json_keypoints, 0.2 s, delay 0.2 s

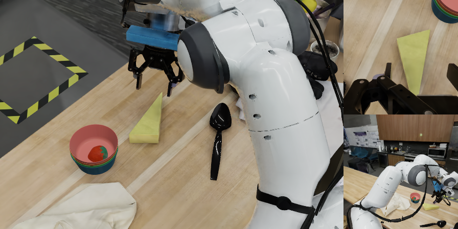R 557 -244 119, -20 45 -87, 93 38 -2, 79. Camera -100 472 1157, 42 -50 -76, -77 -64 0
{"arm": {"points": [580.7, -298.0, 223.7, 511.0, -262.6, 120.0, 602.9, -225.2, 118.5]}}

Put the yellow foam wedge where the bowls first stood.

{"arm": {"points": [577.8, -295.3, 227.0, 508.2, -260.0, 123.2, 600.1, -222.6, 121.7]}}
